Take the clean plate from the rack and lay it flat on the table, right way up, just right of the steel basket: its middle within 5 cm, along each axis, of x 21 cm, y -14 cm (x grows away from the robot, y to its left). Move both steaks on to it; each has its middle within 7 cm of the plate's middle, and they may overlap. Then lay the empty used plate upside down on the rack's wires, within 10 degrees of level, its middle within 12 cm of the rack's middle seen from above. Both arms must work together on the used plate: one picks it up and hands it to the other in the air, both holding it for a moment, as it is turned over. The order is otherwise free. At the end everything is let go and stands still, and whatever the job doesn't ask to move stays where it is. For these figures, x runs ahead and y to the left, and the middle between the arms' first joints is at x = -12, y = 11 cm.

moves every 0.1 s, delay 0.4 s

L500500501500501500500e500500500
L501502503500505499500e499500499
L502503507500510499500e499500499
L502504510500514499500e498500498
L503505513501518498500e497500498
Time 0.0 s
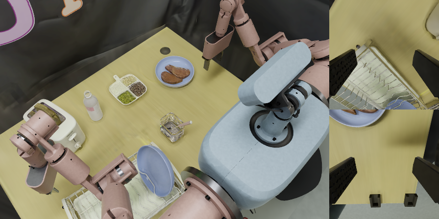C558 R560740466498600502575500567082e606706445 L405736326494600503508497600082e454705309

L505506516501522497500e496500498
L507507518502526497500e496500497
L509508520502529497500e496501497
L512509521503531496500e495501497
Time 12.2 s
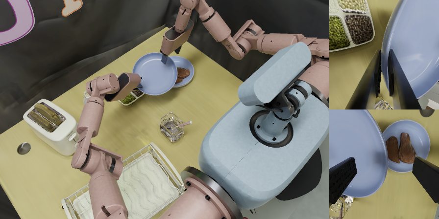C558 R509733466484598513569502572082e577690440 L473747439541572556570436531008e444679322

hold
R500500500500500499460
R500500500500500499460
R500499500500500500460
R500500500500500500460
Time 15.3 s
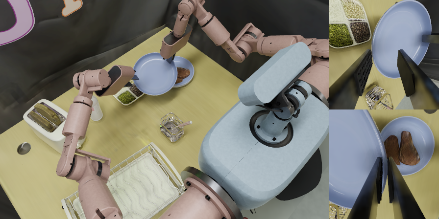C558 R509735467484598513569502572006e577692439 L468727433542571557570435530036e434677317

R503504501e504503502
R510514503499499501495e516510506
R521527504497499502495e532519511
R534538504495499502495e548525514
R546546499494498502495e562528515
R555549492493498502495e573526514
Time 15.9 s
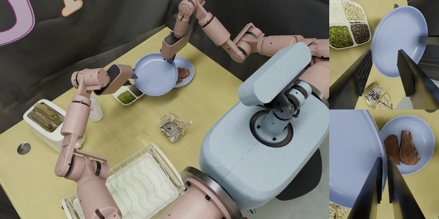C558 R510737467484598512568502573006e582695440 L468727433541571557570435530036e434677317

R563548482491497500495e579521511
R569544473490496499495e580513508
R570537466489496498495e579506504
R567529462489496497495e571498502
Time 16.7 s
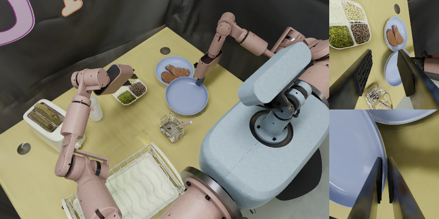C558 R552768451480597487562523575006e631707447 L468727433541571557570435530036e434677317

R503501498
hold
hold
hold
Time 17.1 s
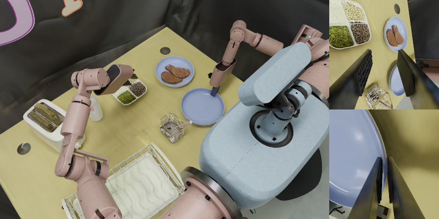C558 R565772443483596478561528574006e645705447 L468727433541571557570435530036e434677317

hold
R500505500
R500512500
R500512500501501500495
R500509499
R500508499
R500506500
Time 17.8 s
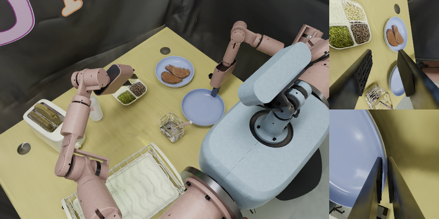C558 R565774443483596478561528575006e646705446 L468727433541571557570435530036e434677317

R500504500
R500502500500500500523e502496503
R500501500500500500523e502496503
R500500501500500500511
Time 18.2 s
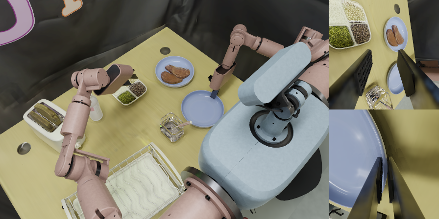C558 R565777443483596479561527574006e647706445 L468727433541571557570435530036e434677317

hold
hold
hold
R503484504
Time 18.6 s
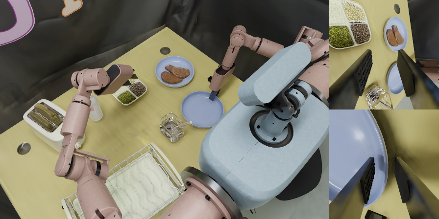C558 R565778442483596479561528574028e647705446 L468727433541571557570435530036e434677317

R506468507
R501463511500499500540
R495466512500499500540
R492467512500500501530
R491467511501500501514
R495480507501500500505
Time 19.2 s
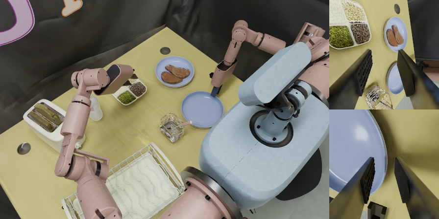C558 R566768444483596478561528574051e647702449 L468727433541571557570435530036e434677317

R497493503e499493505
Re502495503
hold
hold
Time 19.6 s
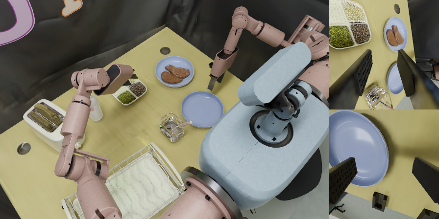C558 R563756449482596479561527575081e644698453 L468727433541571557570435530036e434677317

hold
hold
R497500502e499500500
R490503507500498501500e492500501
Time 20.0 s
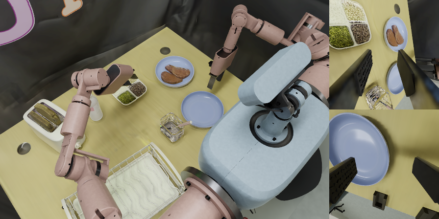C558 R563756448483596479560527575081e642696454 L468727433541571557570435530036e434677317

R480506514501495502500e483500502
R472508520503492503500e474500503
R466509524504489502500e466498504
R462511527505488501500e459494505
R461512529506486501500e455491504
R463511529508483499500e453488503
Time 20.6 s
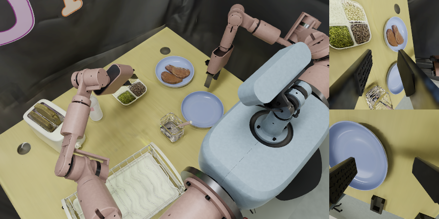C558 R558758453482596479556527578081e638696455 L468727433541571557570435530036e434677317

R467509529509482497500e451484502
R471506529509482496500e453480501
R477503528509483495500e457479500
R482500526509484495500e462479498
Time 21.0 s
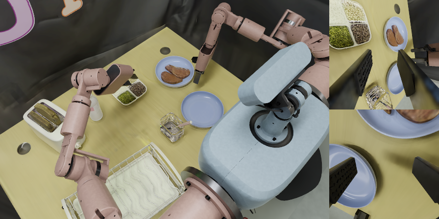C558 R544764465485597483538521590081e622693457 L468727433541571557570435530036e434677317

R487497523508487495500e469481498
R491496518506490495500e476484498
R494497511503494497500e485490498
R497498504e495496499
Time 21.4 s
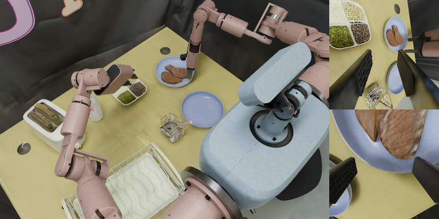C558 R535767477495600493514507599081e605686457 L468727433541571557570435530036e434677317

hold
hold
hold
hold
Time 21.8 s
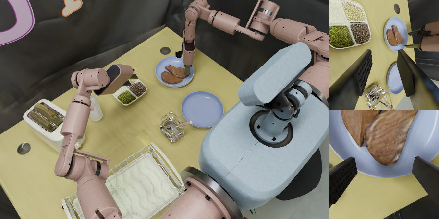C558 R532766483501600500501500600081e596681456 L468727433541571557570435530036e434677317

R499506500
R499512501
R499514500
R500511499
R500512499
R500514500
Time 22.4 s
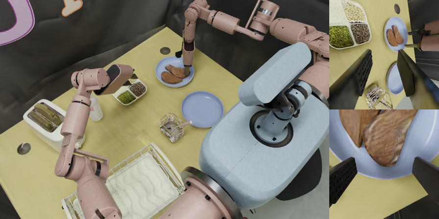C558 R531767484501600500501500600081e595681456 L468727433541571557570435530036e434677317

R500515500
R500513499
R500512499
R500508500
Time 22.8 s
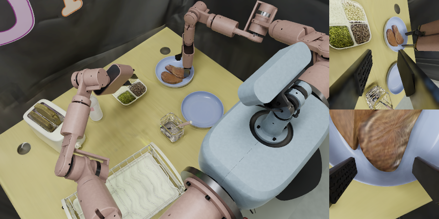C558 R532773484501600500501500600081e594683455 L468727433541571557570435530036e434677317

R500505500
R500503499501500500491
R500502499501500500491
R500501500500499500460
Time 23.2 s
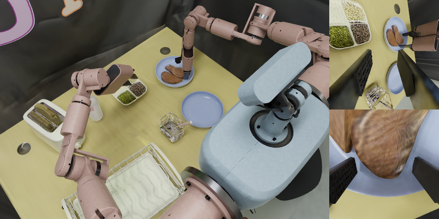C558 R532777484501600500501500600081e593685453 L468727433541571557570435530036e434677317

R500500500500500500460
R499500500500500501460
R500501500500500500460
R500500500500500500460
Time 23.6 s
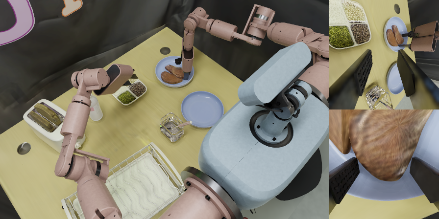C558 R532778483501600501501499600068e593685453 L468727433541571557570435530036e434677317

R500485500
R500470501
R503457490
R507450478
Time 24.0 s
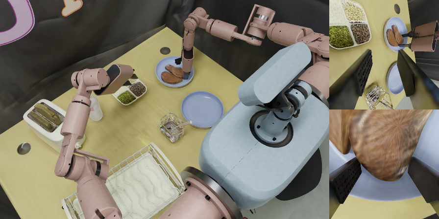C558 R532778483501600501501499600068e594685454 L468727433541571557570435530036e434677317

R506470485
R503492497
hold
hold
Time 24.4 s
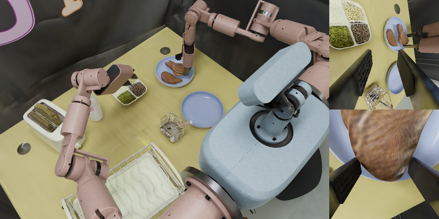C558 R532763478500600500502500600068e597682456 L468727433541571557570435530036e434677317

hold
hold
R498499498e500499500
R491496492503498501490e500497501
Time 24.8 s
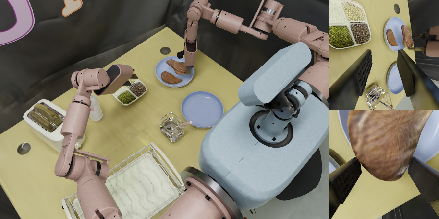C558 R533760477500600501501499600068e600681458 L468727433541571557570435530036e434677317

R484494482506496503490e502494503
R481493468507494505490e504491505
R485495454506492505490e505488506
R495499441504490504490e504486507
R510505430502489502490e505484507
R528510424499489500490e505483507
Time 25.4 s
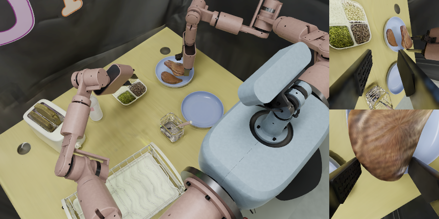C558 R528759470497600507498493600068e600679459 L468727433541571557570435530036e434677317

R545513425496490497490e506483507
R557513432495492495490e505484506
R559511444495494494490e504485505
R552508459496496494490e502488504
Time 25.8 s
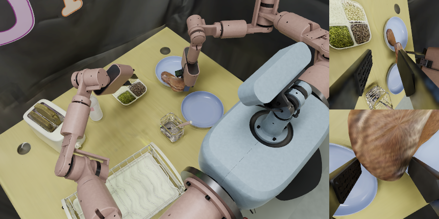C558 R529760447492599510487489599068e602674461 L468727433541571557570435530036e434677317

R533504477498498496490e501493502
R513501491e500498501
R502500498
hold
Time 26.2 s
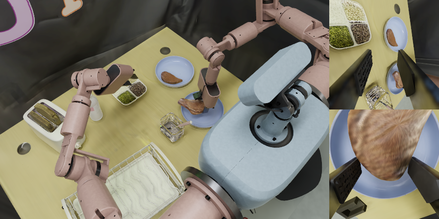C558 R553765419499600502478498598068e604668463 L468727433541571557570435530036e434677317

hold
hold
R500505498
R500511496499499499490
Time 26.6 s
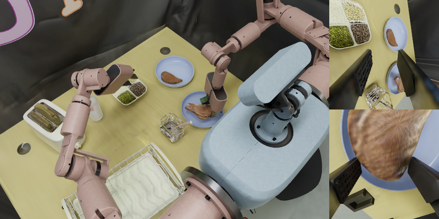C558 R556766417500600501477499597067e604667464 L468727433541571557570435530036e434677317

R501514494
R500509496
R500509498e495499499
R500512499e495499499
R501514500
R500513500
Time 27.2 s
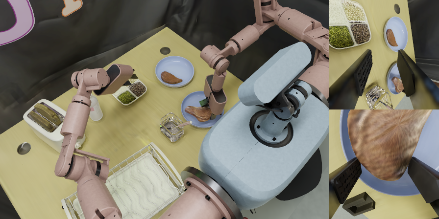C558 R557770415501600500476500597067e603669463 L468727433541571557570435530036e434677317

R501512499
R500509499
R501506499
R500502500500500500514e497496500
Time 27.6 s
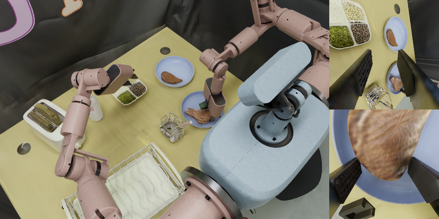C558 R556775415501600500476500597067e602670462 L468727433541571557570435530036e434677317

R500501500500500500508e497495500
hold
hold
hold
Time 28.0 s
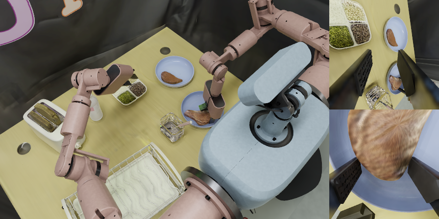C558 R557777415501600500476500597071e602672462 L468727433541571557570435530036e434677317

hold
hold
R500486500
R500472500
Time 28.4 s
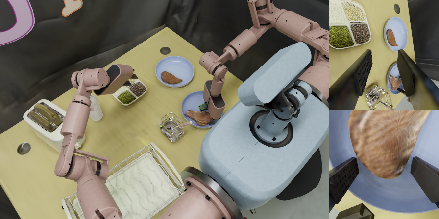C558 R556777415501600500476500597076e602669462 L468727433541571557570435530036e434677317

R492462511500500501506
R486458523500500501506
R490474517
R496491507e498488501
Re497495500
hold
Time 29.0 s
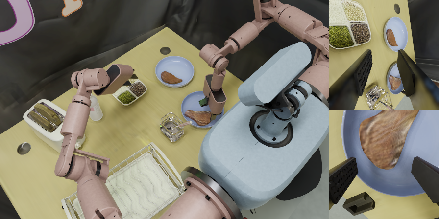C558 R554764418500600499475501597081e602663464 L468727433541571557570435530036e434677317

hold
hold
R492500503501501501500e497502499
R470498512502502504500e494507497
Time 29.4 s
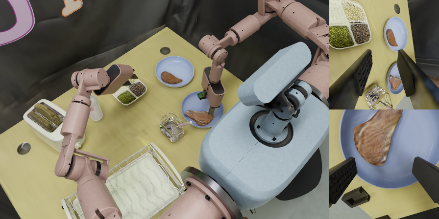C558 R553761420500600500476500597081e603659465 L468727433541571557570435530036e434677317

R443494525503505509500e492513495
R425490538503509512500e490519493
R420487551503512512500e488524491
R426488562502515510500e486527488
R442492567501518507500e486528487
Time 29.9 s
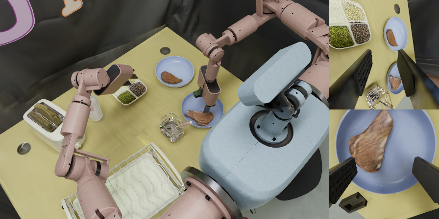C558 R541760426494600503480496598081e601662463 L468727433541571557570435530036e434677317

R463501567499519504500e487528486
R483511560496518501500e489526486
R501519549494517498500e490523487
R512523535493515496500e492519488
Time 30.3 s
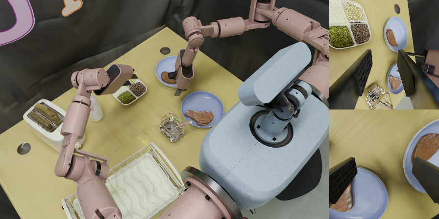C558 R511755451480598510500490599081e596671459 L468727433541571557570435530036e434677317

R515523521493511496500e493515490
R510515510495506497500e496509494
R505507503498503499500e498503497
hold
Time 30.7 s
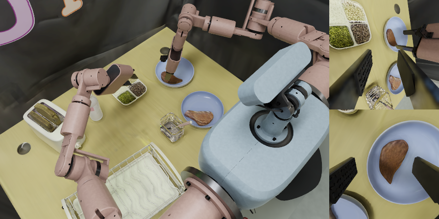C558 R509761472484598508523496597081e592680455 L468727433541571557570435530036e434677317

hold
hold
hold
R500506500
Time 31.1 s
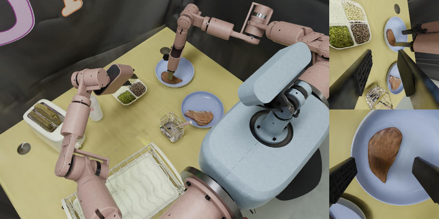C558 R512765475487599505529499596081e591683453 L468727433541571557570435530036e434677317

R499512499
R499515499
R500512499
R500512499
R500514500
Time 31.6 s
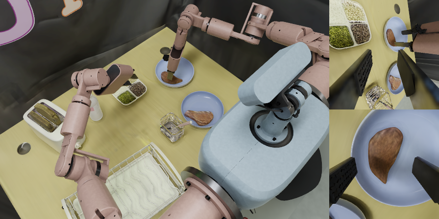C558 R512766475487599505529499596081e591684453 L468727433541571557570435530036e434677317

R500515499
R500513499
R500512499
R500509500
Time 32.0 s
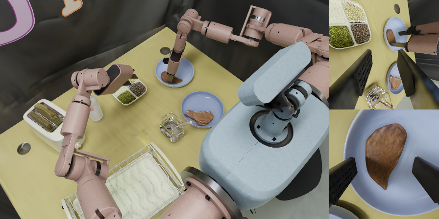C558 R512773475487599505529499596081e590686451 L468727433541571557570435530036e434677317

R500506500
R500504500500500499485
R500504499500499499485
R499502499500500500460
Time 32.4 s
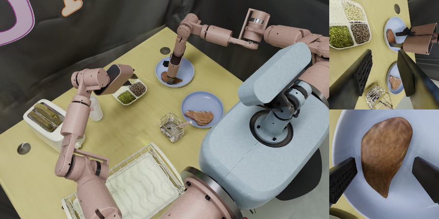C558 R512777475487599505529499596081e589688450 L468727433541571557570435530036e434677317

R500501500500500500460
R500500500500500500460
R499500500500500500460
R500500500500500500460
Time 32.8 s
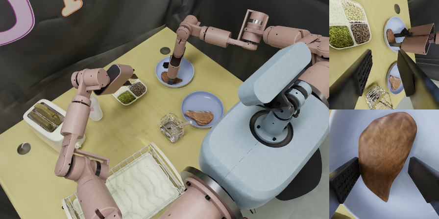C558 R512779475488599504528499596062e589688449 L468727433541571557570435530036e434677317

R500485500
R500470500
R507457492
R514451482
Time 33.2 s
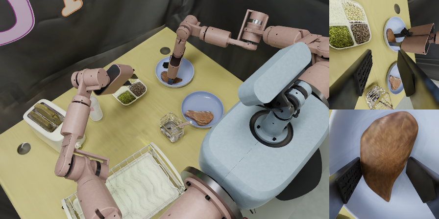C558 R512779475488599504528499596062e589687450 L468727433541571557570435530036e434677317

R512470488
R504491498
hold
hold
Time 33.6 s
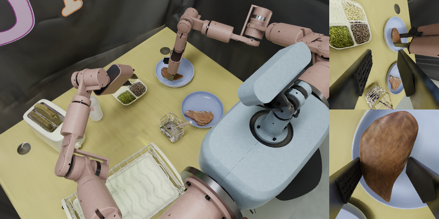C558 R515764470488599504529500596062e592685453 L468727433541571557570435530036e434677317

hold
R500499499501498501490e503499502
R501496496503491502490e510495506
R505494489506483503490e518491512
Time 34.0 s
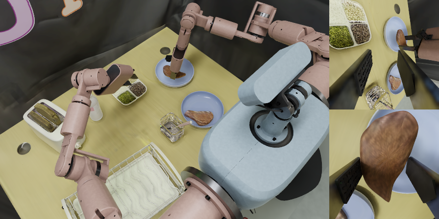C558 R515761469487599504528499596062e596683455 L468727433541571557570435530036e434677317

R513496478507477503490e527486516
R527503464505473501490e533483518
R543509451502472499490e536481517
R556513443499473497490e537480516
R563514443496477495490e533481512
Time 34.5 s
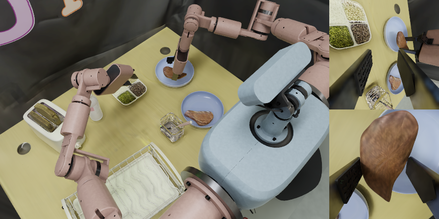C558 R518760464483598508508493599062e602680459 L468727433541571557570435530036e434677317

R558511452494482495490e527485509
R540507469496489496490e517490505
R517503488498497498490e507496502
R504500497
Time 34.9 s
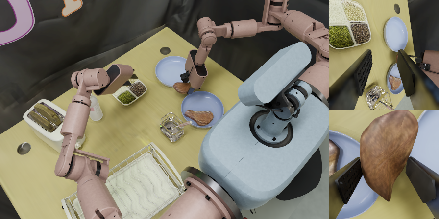C558 R537764442484599500470495595061e614674464 L468727433541571557570435530036e434677317

hold
hold
hold
R501506500
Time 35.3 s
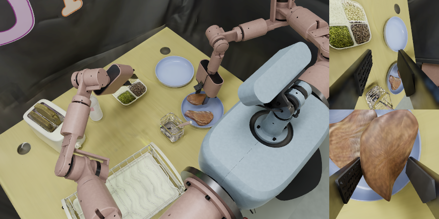C558 R547766434488599495460500592061e620671466 L468727433541571557570435530036e434677317

R501512500500499500490
R500515500
R501511500
R501511499
R500513499
R500515499
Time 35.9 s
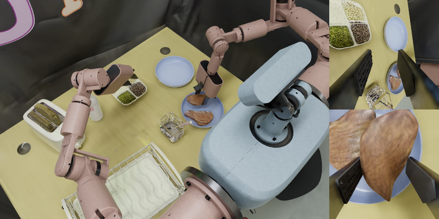C558 R547769434488599495460500592061e620672465 L468727433541571557570435530036e434677317

R501514499
R501512498
R501508498e498499500
R500505499e498498501
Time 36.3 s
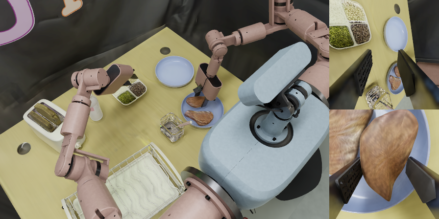C558 R547774434488599495460500592061e620675465 L468727433541571557570435530036e434677317

R500502500500500500514
R500501499500500500509
hold
hold
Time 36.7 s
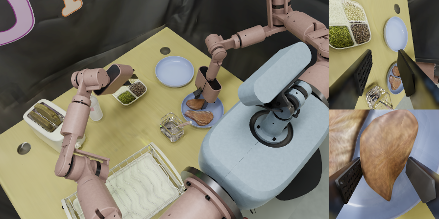C558 R547778434488599495460500592061e620676464 L468727433541571557570435530036e434677317

hold
hold
hold
R500486500
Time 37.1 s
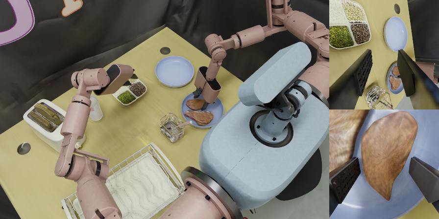C558 R547778434488599495460500592071e619675464 L468727433541571557570435530036e434677317

R500472500
R492460511500500501470
R486454523501500501470
R489471517501500501487
R496490506
hold
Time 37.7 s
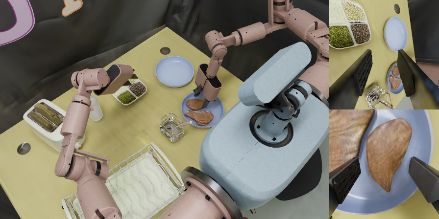C558 R546769434488599494460501592053e619672465 L468727433541571557570435530036e434677317

hold
hold
hold
R496500505500504500500e499502500
